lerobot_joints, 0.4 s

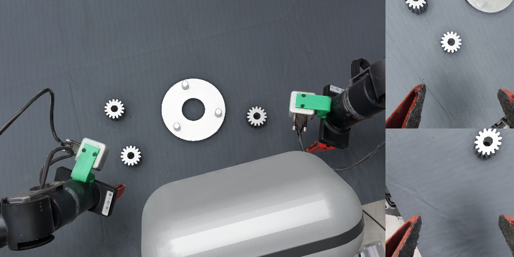R joints 25 115 -34 -12 -69 19, 249 -220 134, -5 33 -94, 88 -44 -19, 66. L joints -26 120 -22 34 75 -66, 259 183 151, 22 -34 -91, -58 -80 16, 67. Camera 156 44 1018, 18 -5 -98, -26 -96 0
{"right_j1.pos": 25.1, "right_j2.pos": 114.7, "right_j3.pos": -33.7, "right_j4.pos": -12.0, "right_j5.pos": -69.4, "right_j6.pos": 19.1, "right_grip.pos": 68, "left_j1.pos": -25.8, "left_j2.pos": 120.4, "left_j3.pos": -22.1, "left_j4.pos": 33.5, "left_j5.pos": 74.6, "left_j6.pos": -65.6, "left_grip.pos": 68}

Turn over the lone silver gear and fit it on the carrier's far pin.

{"right_j1.pos": 18.1, "right_j2.pos": 121.1, "right_j3.pos": -51.4, "right_j4.pos": -9.0, "right_j5.pos": -52.1, "right_j6.pos": -23.8, "right_grip.pos": 68, "left_j1.pos": -17.4, "left_j2.pos": 127.4, "left_j3.pos": -35.5, "left_j4.pos": 47.5, "left_j5.pos": 53.4, "left_j6.pos": -38.4, "left_grip.pos": 68}
